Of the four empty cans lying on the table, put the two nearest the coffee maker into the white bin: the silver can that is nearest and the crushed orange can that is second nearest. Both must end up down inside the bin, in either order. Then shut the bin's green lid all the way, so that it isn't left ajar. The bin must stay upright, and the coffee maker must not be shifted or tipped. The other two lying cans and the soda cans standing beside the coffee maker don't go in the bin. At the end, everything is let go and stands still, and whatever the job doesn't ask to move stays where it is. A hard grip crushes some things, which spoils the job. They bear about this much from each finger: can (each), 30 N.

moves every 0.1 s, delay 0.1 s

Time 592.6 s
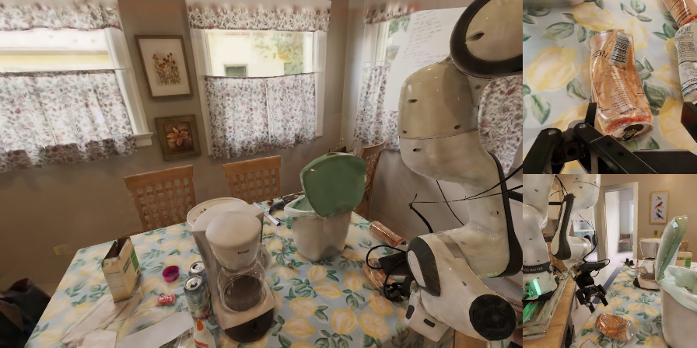C521 R596644378511564576597477506080e584485336

R500516507
R500516507e480520511
R500516508e479521511
R499516507
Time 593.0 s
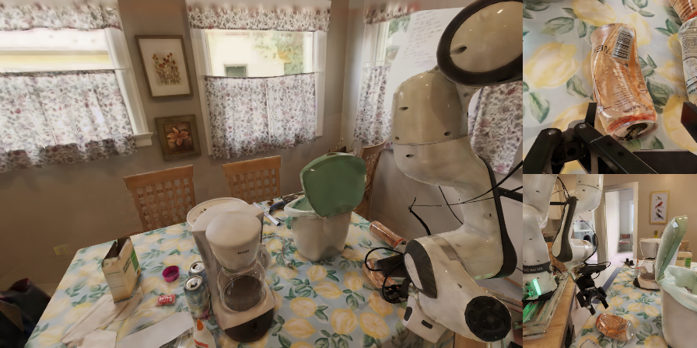C521 R596647379511564576597477505080e581488338

R498517506
R498517506
R498517506
R498516507
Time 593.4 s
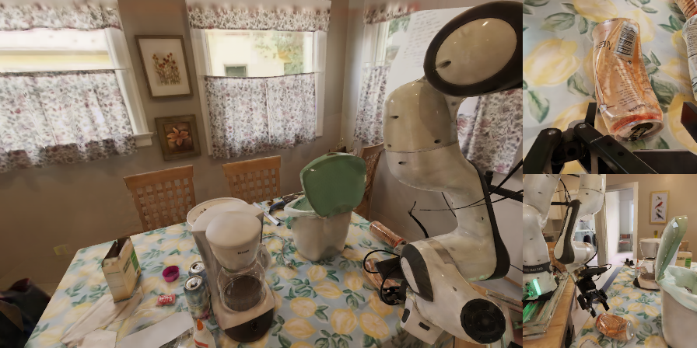C521 R595650380511565575597477505080e578490339

R498516506
R498516506
R497517506
R497516505
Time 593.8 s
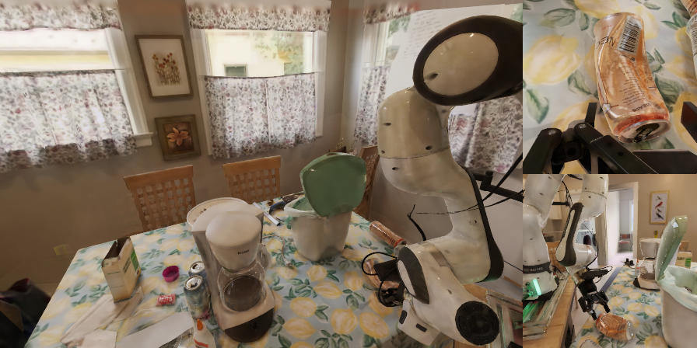C521 R595652381512565575597476505080e576493341

R497514504
R498511503
R498509502
R498507502
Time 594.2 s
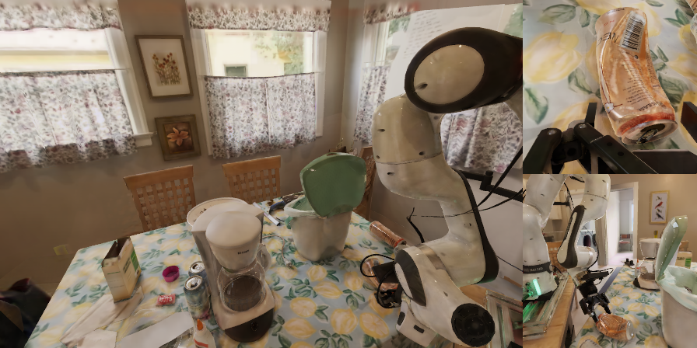C521 R595654381512565575597476505080e575495342

R497506502
R497506502
R498506501
R498505500
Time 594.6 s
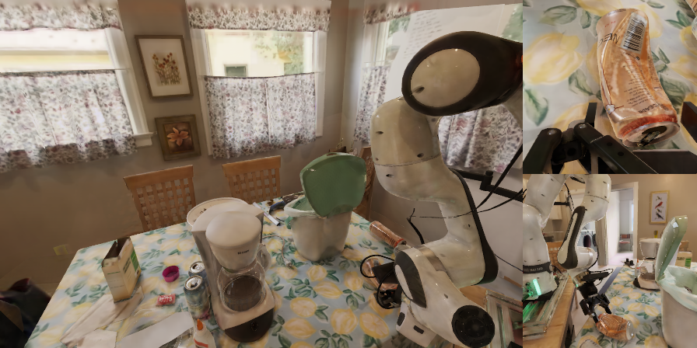C521 R595655382511564576597476506080e574497343

R499504499
hold
hold
hold
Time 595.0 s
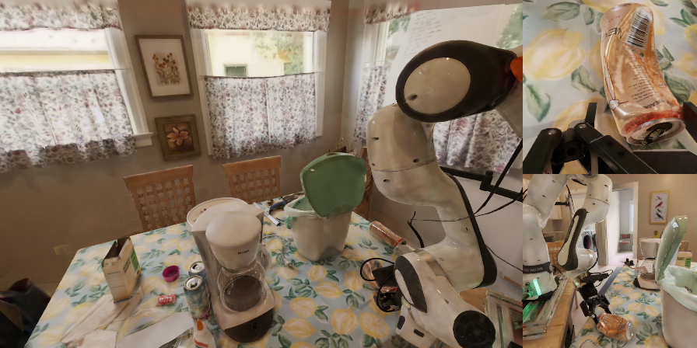C521 R594656381510563577597476507080e573498343

R500498501
R500498501
R500498500
R501498500
R501498500
R501498500
R501498500
R501498500
R501498500
R500498500
R500498500
R500498499
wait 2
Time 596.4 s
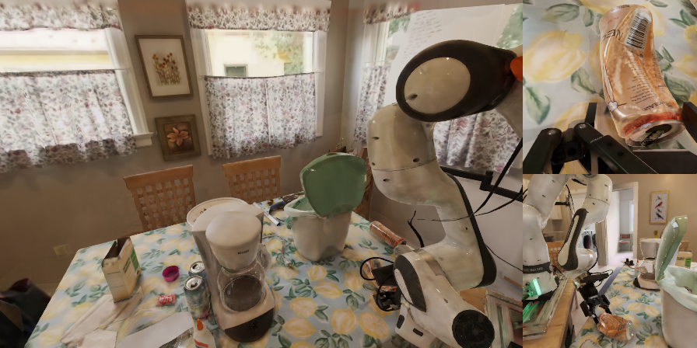C521 R594656382510563577597477506080e573498344

hold
hold
hold
hold
hold
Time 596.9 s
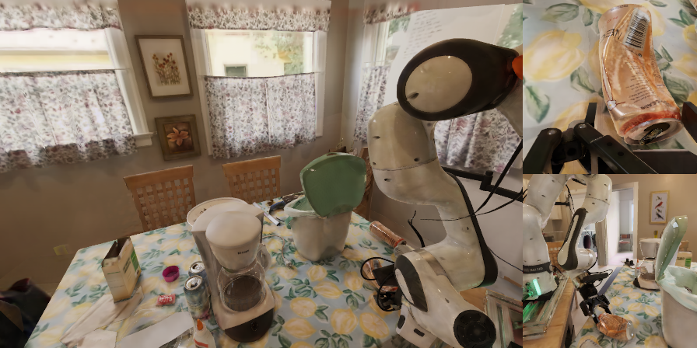C521 R595655381510563577597477506080e573498343

hold
R499500501500500499492
R499501501500500499492
R500500501500500499495
R500500500
R500500500500501500496
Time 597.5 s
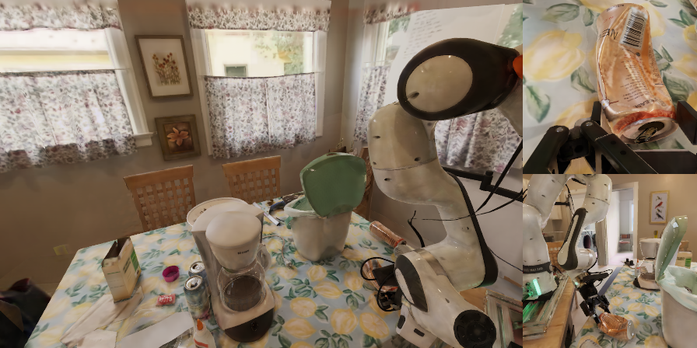C521 R594655381510563577597476507072e573498343

R500501501500501500495
hold
hold
hold
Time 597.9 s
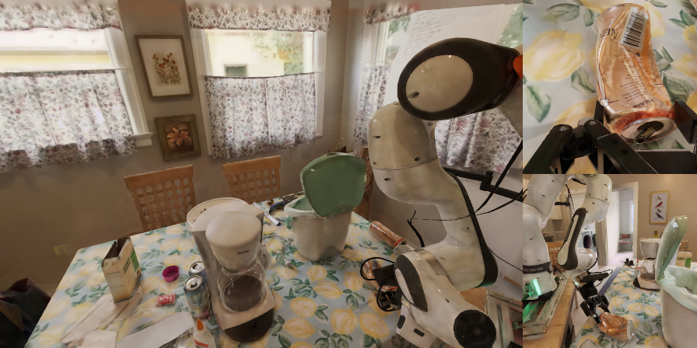C521 R594655381510563577597476507068e573498343

hold
R500501501500501500505
R500501501500501500505
hold
R500501500
R500501499500500500493
